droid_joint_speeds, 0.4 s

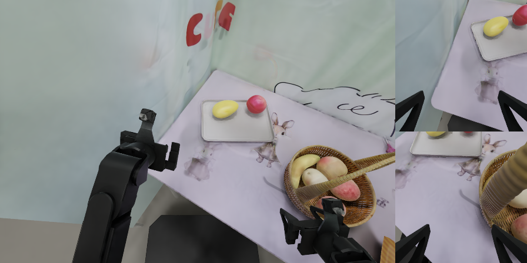R joints 41 44 33 -127 -27 -41 15, 264 -240 141, 71 9 -70, 9 -100 -4, 82. L joints -14 -4 -10 125 2 -4 -65, 433 133 210, 69 -18 -71, -25 -97 0, 99. Torso joints 13. Base. Camera 218 24 648, 50 0 -87, 0 -100 0

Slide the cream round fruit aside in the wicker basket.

[0.19, 0.87, -0.33, 0.35, -0.41, 0.65, -0.52, 0.17, 0.00, 0.00, 0.00, 0.00, 0.00, 0.00, 0.00, 0.01, 0.000, 0.000, 0.000, 0.000]
